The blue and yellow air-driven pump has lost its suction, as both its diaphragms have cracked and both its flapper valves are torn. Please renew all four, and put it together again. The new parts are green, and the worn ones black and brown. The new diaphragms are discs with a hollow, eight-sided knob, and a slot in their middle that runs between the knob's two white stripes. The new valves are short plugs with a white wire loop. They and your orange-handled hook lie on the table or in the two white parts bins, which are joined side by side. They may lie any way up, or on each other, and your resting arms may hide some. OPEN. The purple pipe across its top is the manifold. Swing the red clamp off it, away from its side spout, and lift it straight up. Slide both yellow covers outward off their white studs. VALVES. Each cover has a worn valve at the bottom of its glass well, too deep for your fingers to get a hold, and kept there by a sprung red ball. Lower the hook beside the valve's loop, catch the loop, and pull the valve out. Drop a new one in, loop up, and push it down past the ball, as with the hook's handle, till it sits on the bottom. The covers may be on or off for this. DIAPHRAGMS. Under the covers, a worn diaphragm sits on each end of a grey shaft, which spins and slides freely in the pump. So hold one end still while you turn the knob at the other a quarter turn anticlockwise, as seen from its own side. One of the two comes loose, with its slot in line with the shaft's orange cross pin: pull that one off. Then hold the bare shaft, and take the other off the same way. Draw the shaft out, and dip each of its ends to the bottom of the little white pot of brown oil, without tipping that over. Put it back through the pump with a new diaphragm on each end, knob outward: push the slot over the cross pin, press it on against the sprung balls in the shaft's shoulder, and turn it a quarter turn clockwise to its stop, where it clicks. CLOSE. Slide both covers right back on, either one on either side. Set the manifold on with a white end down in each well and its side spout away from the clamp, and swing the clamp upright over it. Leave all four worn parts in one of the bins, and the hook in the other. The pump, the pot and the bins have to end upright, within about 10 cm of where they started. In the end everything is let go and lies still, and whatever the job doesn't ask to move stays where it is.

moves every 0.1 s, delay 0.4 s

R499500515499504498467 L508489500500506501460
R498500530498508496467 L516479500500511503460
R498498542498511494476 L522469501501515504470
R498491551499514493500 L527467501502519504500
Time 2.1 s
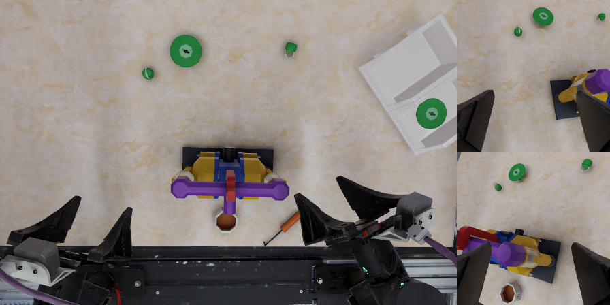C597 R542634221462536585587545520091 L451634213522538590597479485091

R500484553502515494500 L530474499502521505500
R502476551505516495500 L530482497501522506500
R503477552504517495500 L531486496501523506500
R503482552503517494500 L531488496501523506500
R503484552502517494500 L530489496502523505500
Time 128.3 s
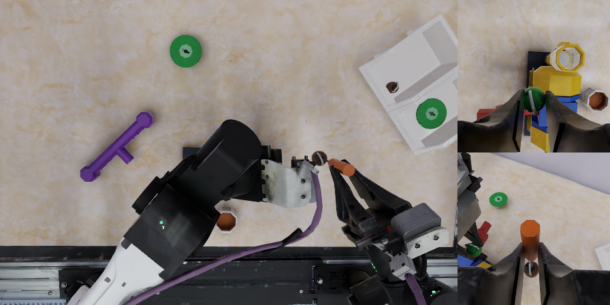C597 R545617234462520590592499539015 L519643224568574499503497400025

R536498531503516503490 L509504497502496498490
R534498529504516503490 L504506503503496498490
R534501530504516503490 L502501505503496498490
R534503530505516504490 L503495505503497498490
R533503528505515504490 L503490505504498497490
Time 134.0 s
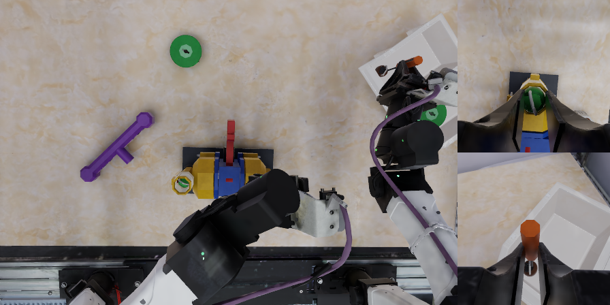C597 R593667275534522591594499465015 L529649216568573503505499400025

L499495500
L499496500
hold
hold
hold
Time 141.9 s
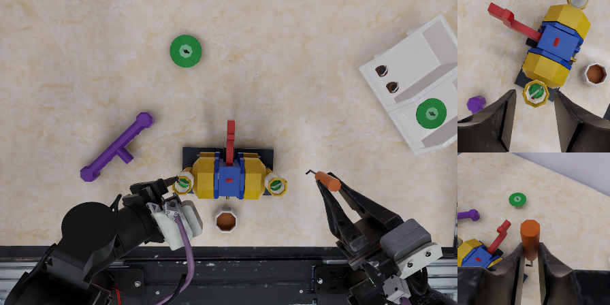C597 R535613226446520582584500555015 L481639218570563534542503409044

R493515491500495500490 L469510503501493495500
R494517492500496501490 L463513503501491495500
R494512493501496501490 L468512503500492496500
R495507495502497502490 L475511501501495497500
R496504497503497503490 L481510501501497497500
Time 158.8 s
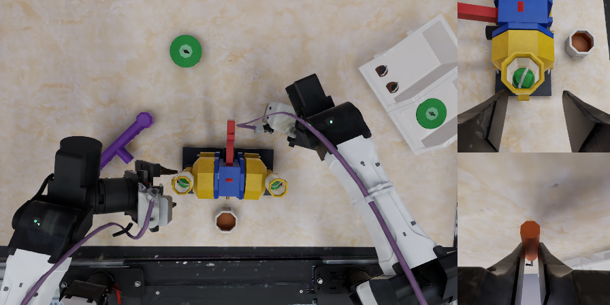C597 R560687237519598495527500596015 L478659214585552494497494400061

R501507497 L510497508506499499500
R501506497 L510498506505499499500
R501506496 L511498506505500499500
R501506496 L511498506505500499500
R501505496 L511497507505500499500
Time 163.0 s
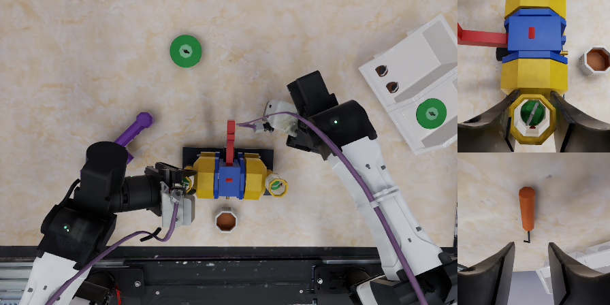C597 R559679237514599497526499597059 L487661217586551499498501400035

R505468476500496519500
R502464476501494522500
R500473479500495518500
R497472478501495520500
R492473477501494522500
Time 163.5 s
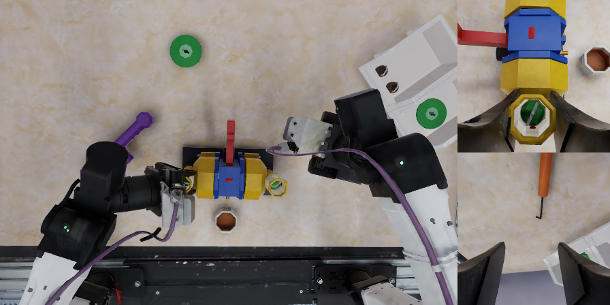C597 R563664231495600501525500597061 L487661217586551499498502400035

R484476476501493526500
R480476477502494529500
R470481479502494530500
R462486482502493531500
R454493486503493532500
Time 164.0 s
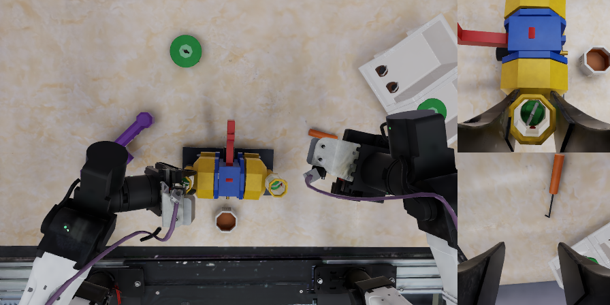C597 R564654224472596504519502598061 L487661217586551499498501400035

R449496492504494533500
R448497497506495531500
R449495502507496529500
R453494504507496526500
R463491504505497520500
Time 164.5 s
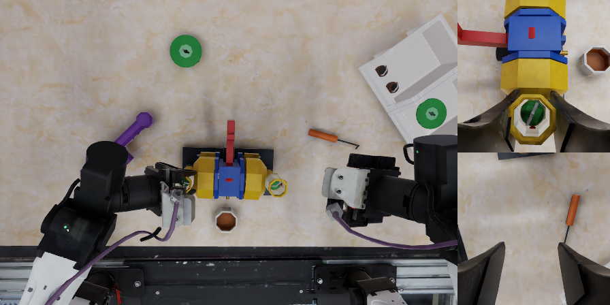C597 R554652216443582502513506599061 L487661217586551499498501400035

R469490505504498517500
R472490504503499515500
R473492501502498515500
R476492499502498513500
R478491500502499513500
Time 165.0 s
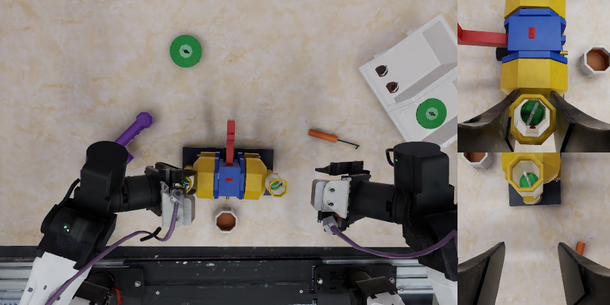C597 R542654216426567503508503600061 L487661217586551499498501400035

R480491500502499512500
R480490499502498511500
R480490500502498511500
R482491500501498510500
R486491499501499508500
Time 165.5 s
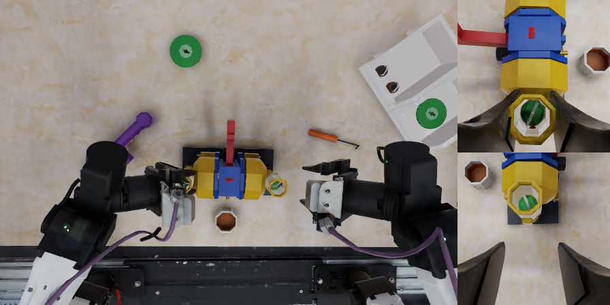C597 R537655216420559504507502600061 L487661217586551499498501400035

R489490499500499507500
R490490499500499506500
R491490498500498505500
R491491498500498505500
R493492498500498504500
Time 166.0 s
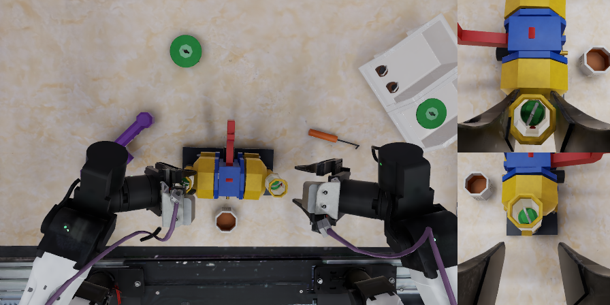C597 R534655216417555505506501600061 L487661217586551499498501400035

R495494499500499503500
R498495500
R499497501
R500498501
hold
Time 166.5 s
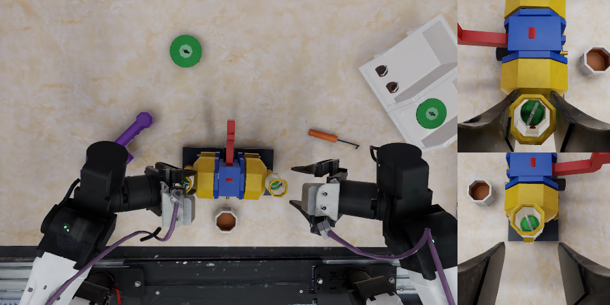C597 R532653215414552503505502600061 L487661217586551499498501400035

hold
hold
hold
hold
hold
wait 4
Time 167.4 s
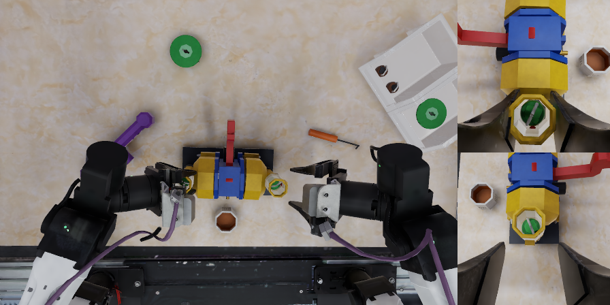C597 R532652216414551503505502600061 L487661217586551499498501400035

hold
R496506499501501500500 L501499500500500503490
R492510499501502501500 L501499500500499506490
R489514498502503501500 L497499500501499506490
R489519498501505501500 L493499500501499505490
R487520501501505500500 L488500500501499503490
R486518504501505500500 L486500500501499503490
R486516507501504499500 L486500499
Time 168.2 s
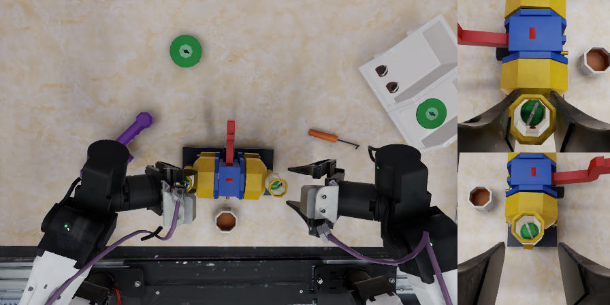C597 R530653215413549504504500600061 L487661217585553499498501400035

R492513507500504499500 L488500499
R494514507500504498500 L489499499
R495516505499504498500 L489499499
R494519503498503497500 L488499499501499500490
R494520502497503497500 L488499499
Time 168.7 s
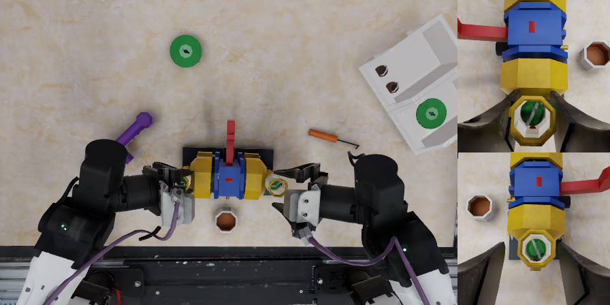C597 R524656214412548506505498600061 L485661217584554499498501400035

R495521503497503497500 L489499499
R495521503497503497500 L490499499
R498520503497503497500 L492499498
R500518503497503497500 L493499498
R502517502497503497500 L494499498
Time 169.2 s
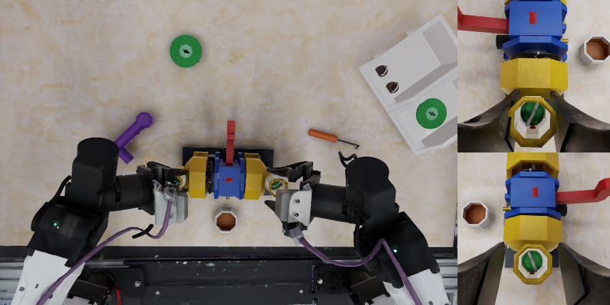C597 R520656215412547507506497600061 L482661217584554499499500400035

R503517502497503498500 L495499498
R503517501497503497500 L495499498
R503517501497503497500 L495499498
R503514501498503497500 L496499499
R502508501 L499499498
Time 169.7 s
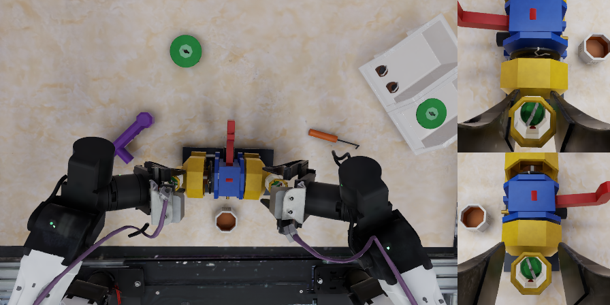C597 R519657215412547507506497600061 L481661217584554499498500400035

R501503501 L501499499
L501499499
L502499500
L502499500
L502499500
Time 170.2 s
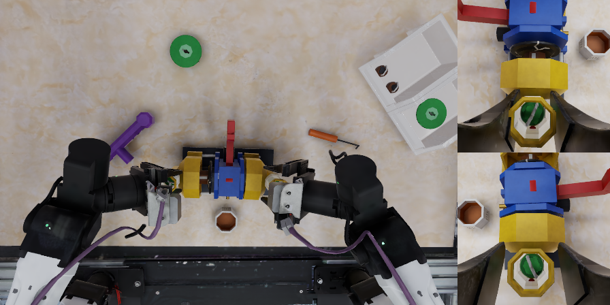C597 R520662216414550508509499600061 L480661217584555500499501400035

L502499500
L502499500
L502499500
hold
R500499499500499501460 L495499501500500501490
R500499500500499501460 L489499501499499503490
R500499500500499501460 L476496504499498502490
R500499500500499501466 L464493507499496502490
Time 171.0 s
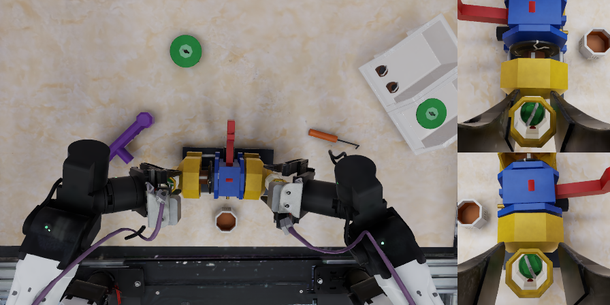C597 R520662216414550509509499600061 L479661217584555500499501400035

R500499500500499501466 L460486517499492501490
R500499500500500501466 L465479523499490500490
L471474526498489499490
L482481518497492499490
L480487518496491499490
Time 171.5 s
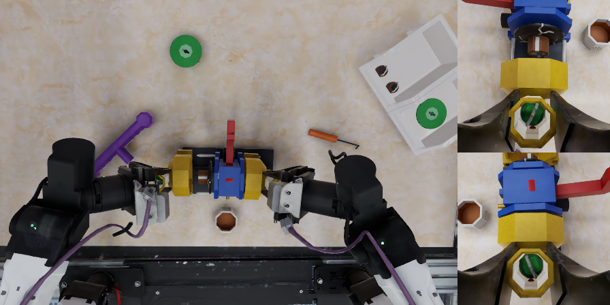C597 R520662216414550508509499600035 L470661220582556505505502400035

L477490519494488499490
L469489526494485499490
L475490522495487499490
L475491523496487499490
L474493523495486499490
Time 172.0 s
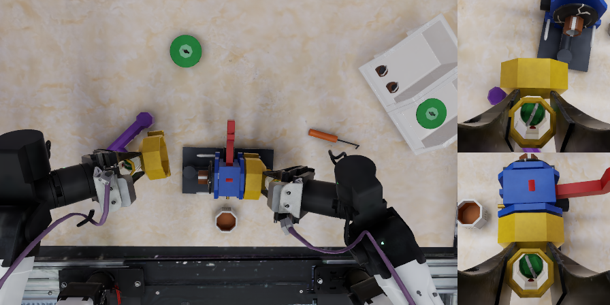C597 R520662216414550508509499600035 L461654228581556517518504402035

L467491530496483499490
L460490536497481500490
L459490538498480500490
L460491537498481500490
L461494539498480500490
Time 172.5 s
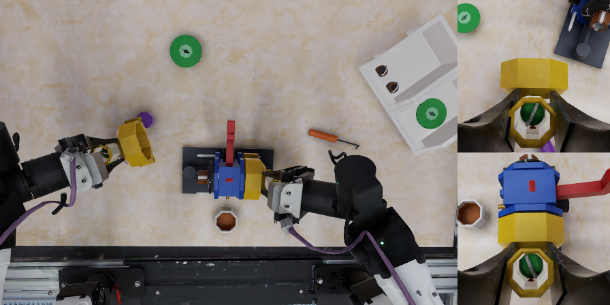C597 R520662216413549508509499600035 L451651236578556529535501406035

L460496540498480501490
L461497542499480501490
L471508541499483501490
L481520541500485501490
L489527539500488501490
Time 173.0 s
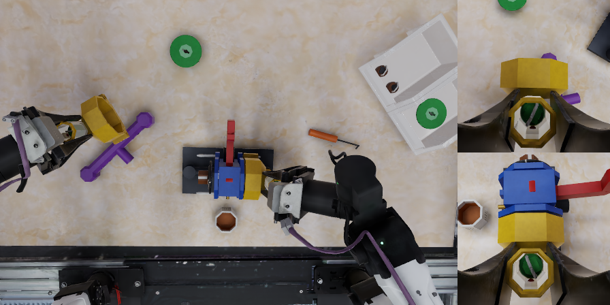C597 R520662216413549508509499600035 L437649247570556545555498417035

L495532532500491501490
L500533524500494501490
L504530518500496501490
L502521515501497502490
L499516513502497502490
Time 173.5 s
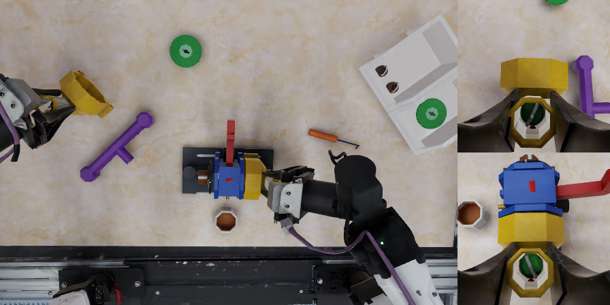C597 R520662216413549508509499600035 L430655259562556555568498426035

L497514511502497502490
L498515509
L498516508
L498513508
L498513508
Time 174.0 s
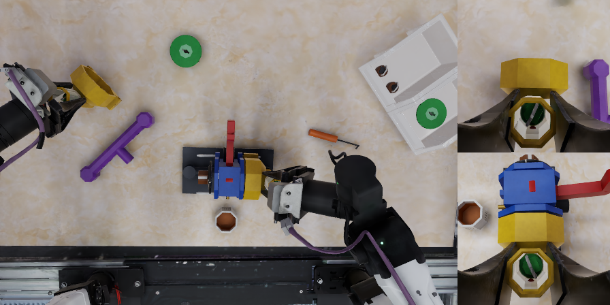C597 R520662216413549508509499600035 L431663261561556556569498428035

L498513507
L498514507
L499514506
L499511506
L499508506
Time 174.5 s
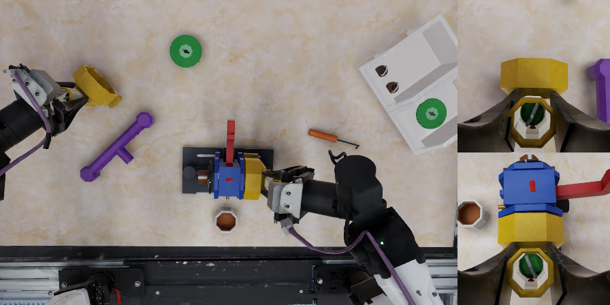C597 R520662216413549508509499600035 L431666262560556557569498428035

L499506506
L499506506
L499506506
L499506505
L499504504
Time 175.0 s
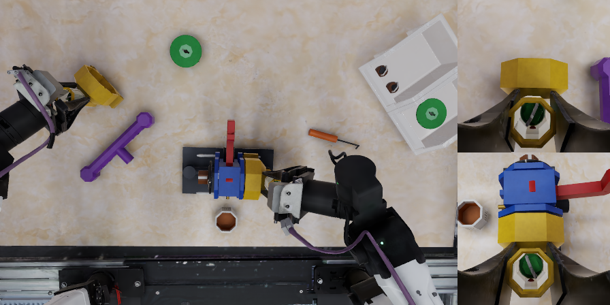C597 R520662216413549508509499600035 L431668262560556557569498428035

L498501502
L498501501
hold
hold
hold
